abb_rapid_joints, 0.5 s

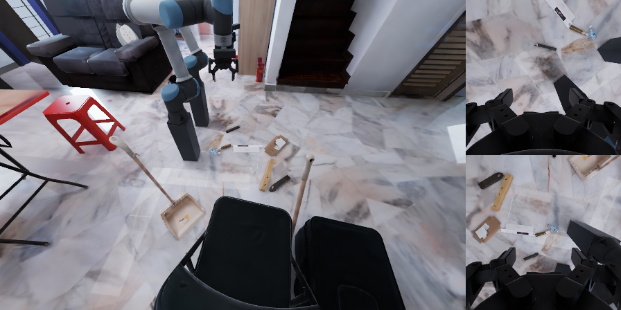R joints -217 -107 103 -82 -88 41, 366 -346 804, -4 6 -100, -98 -21 3, 85. L joints -203 -117 116 -88 -90 17, 326 259 762, -1 1 -100, -64 -77 0, 85. Camera 476 -1114 1162, -5 61 -79, 100 8 0
T_ROB_R: MoveAbsJ [-216.6,-107.0,103.1,-82.4,-88.5,41.2], vmax, fine, tool0;
T_ROB_R: g_MoveTo 84.9;
T_ROB_L: MoveAbsJ [-202.9,-116.9,116.0,-88.4,-89.7,17.0], vmax, fine, tool0;
T_ROB_L: g_MoveTo 84.9;

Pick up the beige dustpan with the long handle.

T_ROB_R: MoveAbsJ [-238.2,-91.7,82.3,-69.5,-87.5,78.4], vmax, fine, tool0;
